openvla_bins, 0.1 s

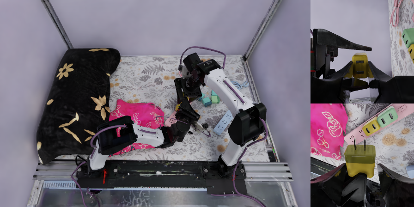R 141 -17 906, -27 33 90, 94 -13 33, 59. L 146 -10 902, 45 -74 50, -16 49 86, 27. Camera 952, -2 -51 -86

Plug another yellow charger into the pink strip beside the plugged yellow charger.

129 127 124 128 128 128 177 128 128 128 128 128 129 0
